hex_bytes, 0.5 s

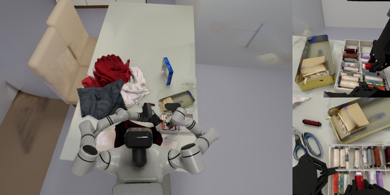R 171 1173 408, 0 99 17, 100 0 1, 20. L 102 1175 443, 79 61 9, 11 0 -99, 0. Camera 1221, 0 88 47, 100 0 0

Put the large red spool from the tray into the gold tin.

A6B96C69883B88872FFFF8067FD7FA800800800FFF
